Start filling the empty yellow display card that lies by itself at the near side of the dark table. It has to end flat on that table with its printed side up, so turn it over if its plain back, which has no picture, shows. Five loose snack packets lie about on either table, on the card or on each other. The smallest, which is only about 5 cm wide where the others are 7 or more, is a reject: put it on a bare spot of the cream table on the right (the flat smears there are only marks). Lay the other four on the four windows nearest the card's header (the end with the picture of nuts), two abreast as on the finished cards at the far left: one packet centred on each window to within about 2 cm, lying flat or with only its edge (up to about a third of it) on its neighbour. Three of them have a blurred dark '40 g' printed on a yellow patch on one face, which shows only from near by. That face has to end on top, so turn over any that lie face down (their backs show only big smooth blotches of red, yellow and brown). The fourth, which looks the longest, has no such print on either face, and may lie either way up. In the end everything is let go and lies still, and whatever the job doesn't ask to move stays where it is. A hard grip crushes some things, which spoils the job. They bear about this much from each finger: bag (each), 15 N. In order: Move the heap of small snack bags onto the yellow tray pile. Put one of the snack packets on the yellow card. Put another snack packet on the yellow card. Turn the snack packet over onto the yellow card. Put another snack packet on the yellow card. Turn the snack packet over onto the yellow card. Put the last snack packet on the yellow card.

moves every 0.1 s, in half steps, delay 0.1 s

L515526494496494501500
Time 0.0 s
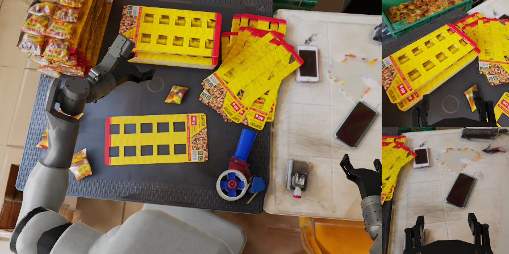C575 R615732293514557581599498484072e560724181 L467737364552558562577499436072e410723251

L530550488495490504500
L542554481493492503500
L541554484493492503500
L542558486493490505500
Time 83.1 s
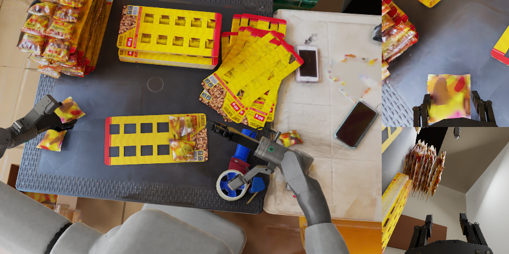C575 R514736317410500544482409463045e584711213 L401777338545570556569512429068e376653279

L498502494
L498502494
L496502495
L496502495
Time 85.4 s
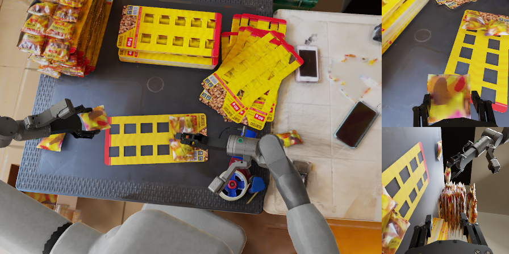C575 R492751309405526520475403504046e578711224 L428764327573561531540499408068e378647280

Re518480514 L561488485498522490500
R504506499 L558488488500520489500
L558486490499520487500
L564488483499524487500
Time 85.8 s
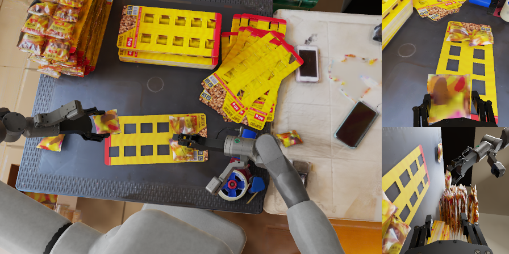C575 R491752309405526519475403505046e579709226 L439762324580557519526495404068e377651279

Re513486510 L555488491502520489500
Re515482511 L557488491500520489500
L565486485499524487500
L557486491500520489500
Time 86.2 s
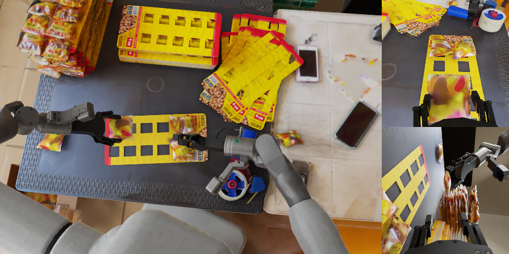C575 R491752309405526519475403505046e580708227 L450761319586550504509492401068e376658278

L555488493500520489500
L558486490500522489500
Re513484510 L557486493500518489500
Re513482512 L532490500502510493500
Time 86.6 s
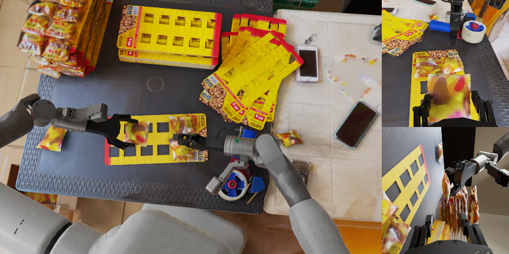C575 R491752309405525519475403505046e581707227 L462759315589544489493490401068e376668277

L526492501502508493500
L526494496500510496500
L529492497500508496500
L523492499500508496500
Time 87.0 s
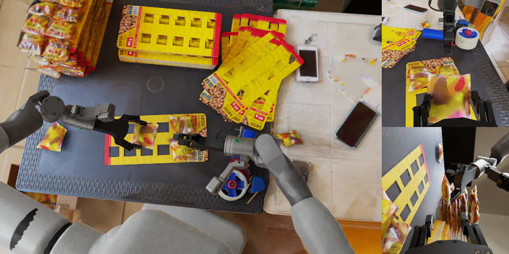C575 R491752309405526519475403505046e582706229 L467757314590540483486490401068e377674276

L517496500500506496500
L516496502500504496500
Re508486510 L514496499501506497500
Re508486510 L515496500501506497500
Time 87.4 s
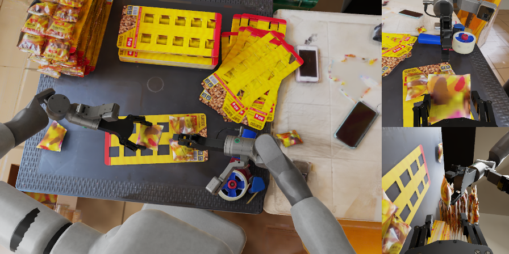C575 R491752309405525519475403505046e582705229 L471757313590538479481490402068e378677277

L515496500501504497500
L510496503
L505498502
L503498503
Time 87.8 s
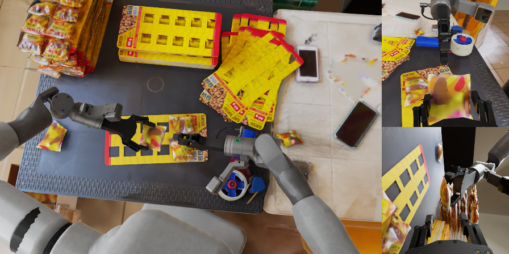C575 R491752309405526519475403505046e583704230 L473756312590537477479490403068e379679277

L503498503
hold
hold
hold
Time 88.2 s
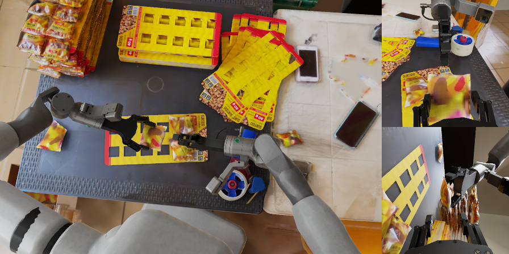C575 R491752309405526519475403505046e583704230 L473756313590537477479490403068e379679277

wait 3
R476506505
R456512509
R457510504
R467510502500498500495
R470512505499500498495
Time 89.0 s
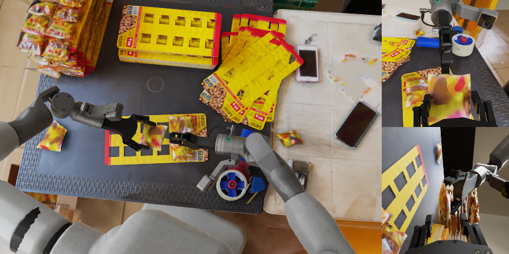C575 R485753310405526519475403505045e579705232 L473756313590537477479490403068e379679277

R469510503500500500494
R475508501498500501494
R484506502498500501494
R486504501
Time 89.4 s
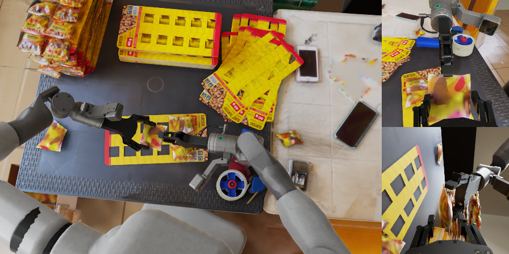C575 R480755311405526519475403505037e576706234 L473756313590537477479490403068e379679277

R486506501
R483508500
R486508501
R487506501
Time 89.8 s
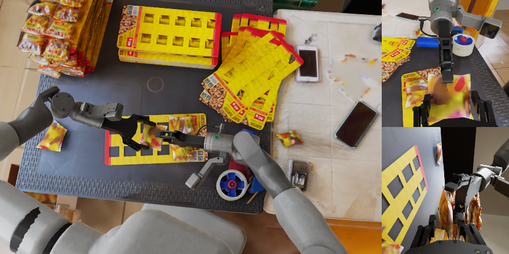C575 R477755312405525519475403505035e574707235 L473756313590537477479490403068e379679277

R491504499499500498495
R495502498499498498495
R497500497500498500494
R497500499500500500494
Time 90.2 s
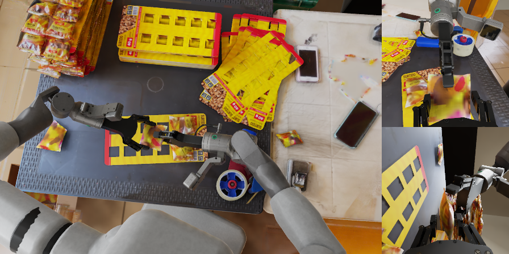C575 R476756312405526519474403505030e573707236 L473756313590537477479490403068e379679277

R498502501500500500494
R498500501500500500494
R499500498500500500494
R499500498500500500494
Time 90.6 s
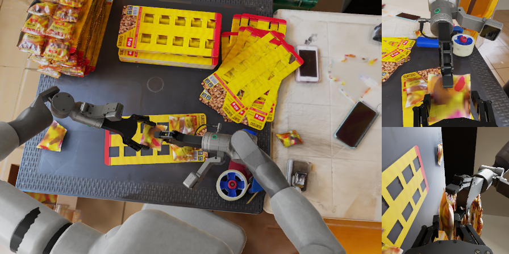C575 R476756312405526519474403505022e573707236 L473756313590537477479490403068e379679277

R500502500500500500494
R500502500500500500494
R503502501500500500494
R503502501500500500494
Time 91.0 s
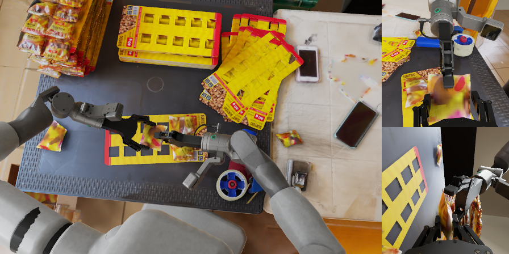C575 R476756312405526519475403505016e573707236 L473756313590537477479490403068e379679277

R503502501500500500495
R503502501500500500495
R502502499500500500507
hold
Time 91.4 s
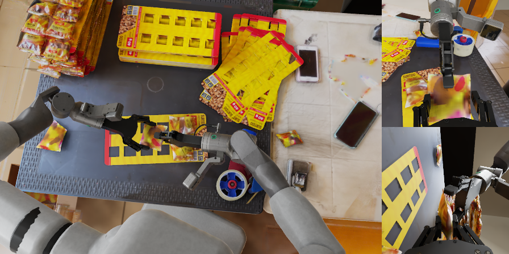C575 R476756312405525518475403505015e573707236 L473756313590537477479490403068e379679277

L500500500500502500514
hold
hold
hold
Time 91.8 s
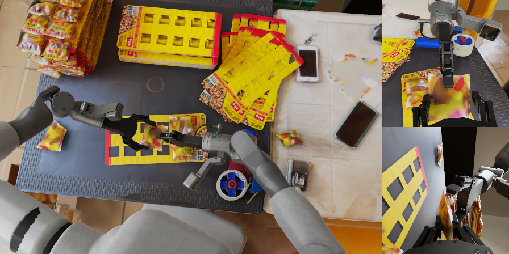C575 R476756312405526519475403505015e573707236 L473756313590536476478491403071e379679277

R496496500
R496496500
L492484501
L482470503
L486478501
L487482501503500503500
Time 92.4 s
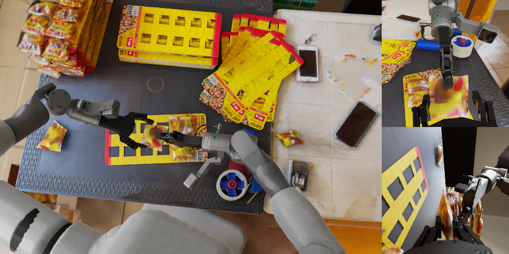C575 R476756312405526519475403505015e573707236 L471753314590537476478491403071e378676277

L488478503503498503500
L486478503504498505500
L489482500
L494486500503500501500
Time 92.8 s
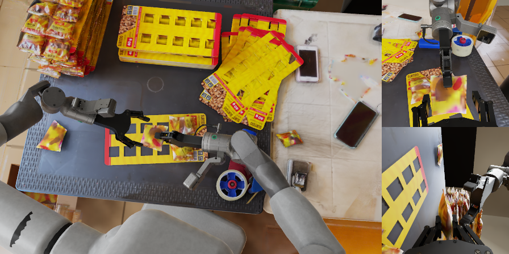C575 R476756312405526519475403505015e573707236 L469749314589539478479493402071e377669277

R500500500490504502500 L494490502507498506500
R500500500480506504500 L493490503511496511500
R502500499476506505500 L489490500511498511500
R503500501476506505500 L490492497509498512500
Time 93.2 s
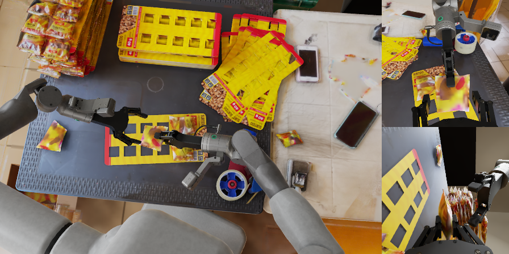C575 R476756312405526519477404515015e573708235 L468746316588545483482498402071e376662278

R503502501482506503500 L492496497506498510500
R501500502450514509500 L495500493
R501500502412524517500 L498504494
R502500499397528521500 L497504497
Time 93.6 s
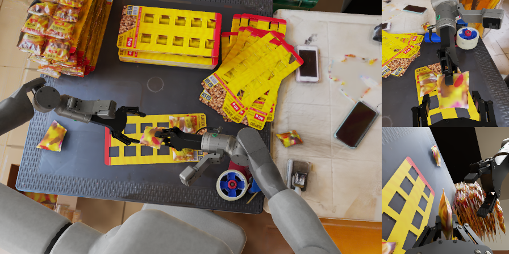C575 R476756312405526519485412544015e572709234 L467745316586550486483501402071e376655278

R502502495387530523500 L497502497
R502502493381530525500 L499502496
R499500492383530524500
R500500496395528522500
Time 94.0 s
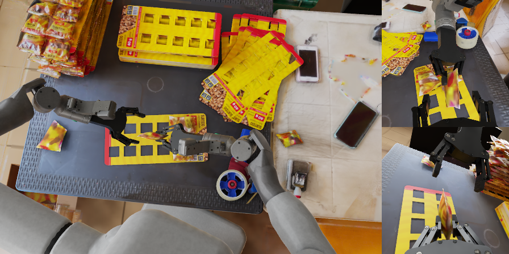C575 R476756312405526519510469594015e570711233 L467745315585550485483501402071e376655278

R501498497401528522500
R503500501400528520500
R500498500400526520500
R498496501403528521500e469524482
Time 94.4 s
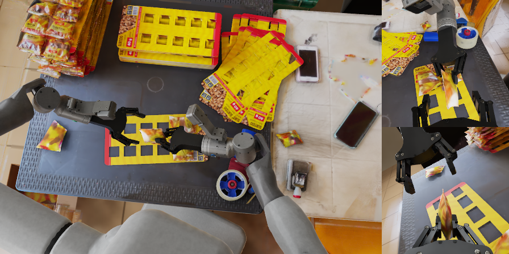C575 R476756312405527519529546584015e568714229 L467745315585550485483501402071e376655278

R501498502403528521500e461528477
R501496502407528521500
R501498504417526518500
R501500502435520515500
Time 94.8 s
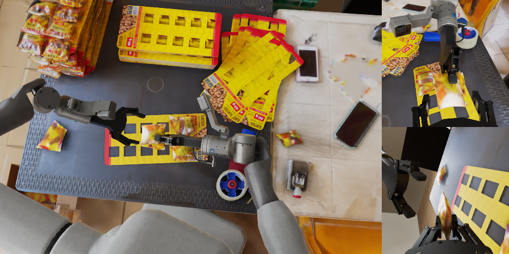C575 R476756312405527518531591526015e561718226 L467745315585550485483501402071e376655278

R499496503449516513500
R501498504472510506500e486504497
R503502503494502500500
R504506500
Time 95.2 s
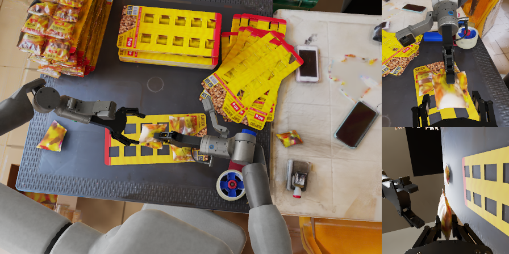C575 R475755312405525519525597495015e554721223 L467745315585550485483501402071e376655278

R505504502
R504506500
R503504501
hold
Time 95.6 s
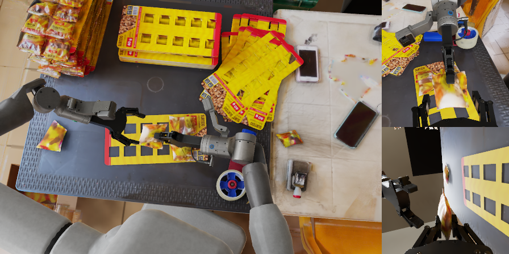C575 R476755312405526519525597496015e554721224 L467745315585550485483501402071e376656278

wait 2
L510508498501500497500
L522518496500500496500
L528522494500498494500
L526520496
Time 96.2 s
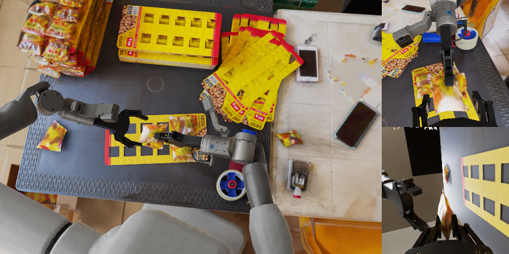C575 R476756312405526519526597495015e554721224 L469748314586548485483501402071e376659278

L518524497
L511524500
L509518505
L506512504
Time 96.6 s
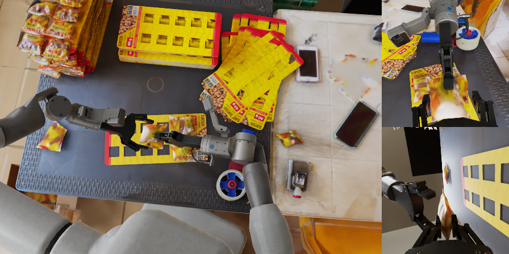C575 R476756312405526519526597495015e554721224 L472753313587547486483501401071e376666277

L506510504
L503512503
L505512502
L505512502
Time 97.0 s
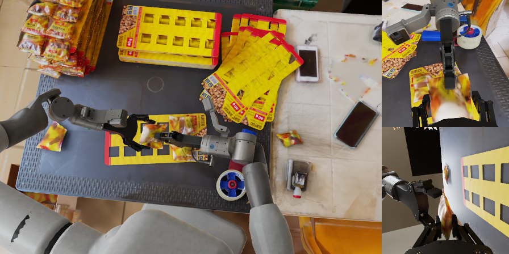C575 R476756312405526519526597495015e554721224 L473755313587547486484501401071e376669277

L505512502
L503508501500500500495
L501502502500500500495
L500502500500500500494
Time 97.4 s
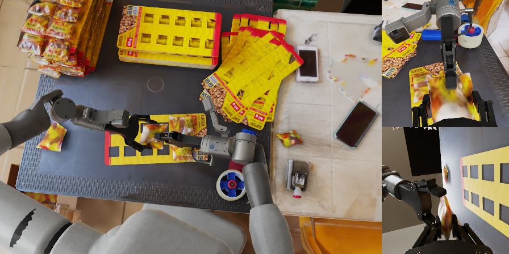C575 R476756312405526519526596495015e554721224 L474757314587547486484502401069e377671277

L500502500500500500494
L500502500500502500494
L500500500500502500495
L500500500500500500507
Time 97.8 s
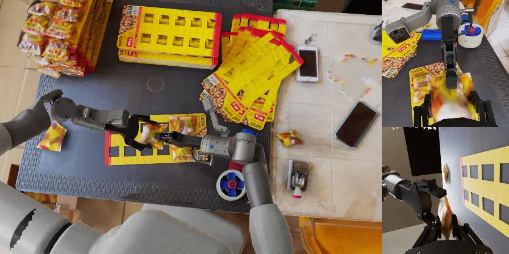C575 R476756312405526519526596495015e554721224 L474757314587547486484501401066e377671277

hold
hold
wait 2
L500500500500500500514
L500500500500500500506
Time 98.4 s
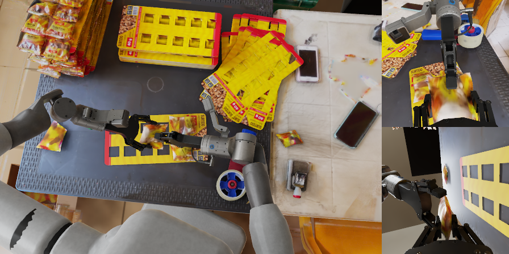C575 R476756312405526519526596495015e554721224 L474757314587547486484502401067e377672277

L500500500500500500505
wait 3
L502504499
L504510499
L502508499500500500495
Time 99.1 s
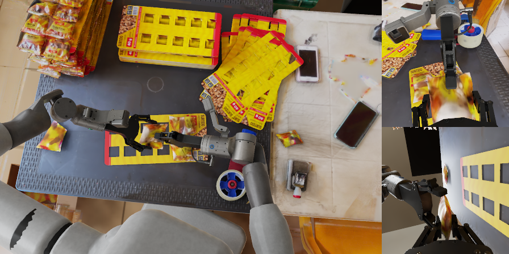C575 R476756312405526519526596495015e554721224 L474757314587547486483502401071e377672277

L500504500500500500495
L500502500500500500494
L500500500500500500494
L500500500500500500495
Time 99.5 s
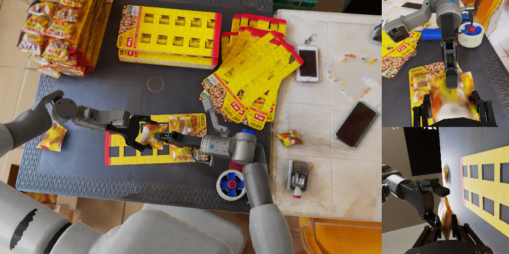C575 R476756312405526519526596495015e554721224 L474758314587547486484502401068e377673277

L499500498500500500495
L499500498500500500507
hold
hold
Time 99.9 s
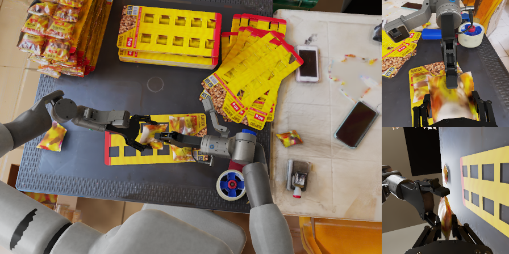C575 R476756312405526519526596495015e554721224 L474758314587547486484502401068e377673277

hold
R500500500500500500532
R500500500500500500532
R500500500500500500521
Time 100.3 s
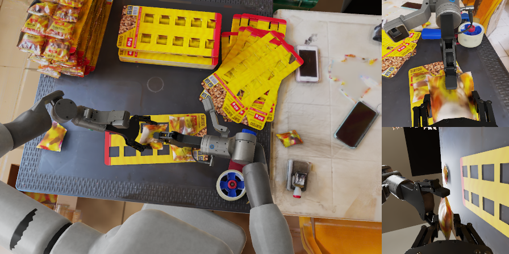C575 R476756312405526519526596495033e554721224 L474758314587547486484502401068e377673277

R500500500500500500505
hold
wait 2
R517496495
R534492493
